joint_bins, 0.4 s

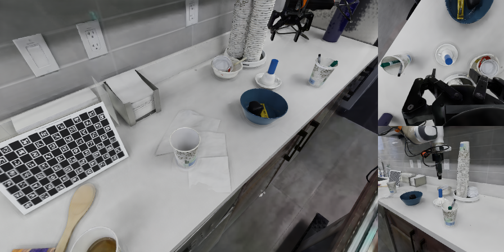R joints -28 20 12 -93 -5 114 32, 630 -195 208, 1 -1 -100, 71 70 0, 87. Camera 267 607 556, 52 -44 -73, -64 -77 1

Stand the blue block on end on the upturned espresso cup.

128 128 128 128 128 128 128 255
